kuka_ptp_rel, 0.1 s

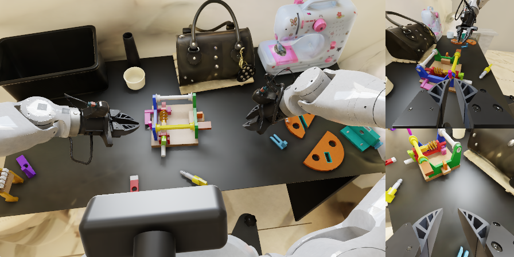R joints 18 -38 -59 -83 76 6 34, 468 -239 83, 22 52 -83, 88 -47 -6, 32. L joints -6 -41 48 -83 -79 -20 -37, 462 109 122, 20 -84 -50, -97 -24 2, 18. Camera 0 -27 856, 51 -4 -86, -7 -100 0

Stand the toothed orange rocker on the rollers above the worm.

R: PTP_REL {A1 0.30, A2 2.73, A3 -0.22, A4 -0.73, A5 1.28, A6 2.61, A7 -3.46}
R: GRIP(32.1)
L: PTP_REL {A1 -0.02, A2 0.04, A3 0.03, A4 -0.09, A5 0.01, A6 -0.02, A7 0.03}
L: GRIP(17.8)
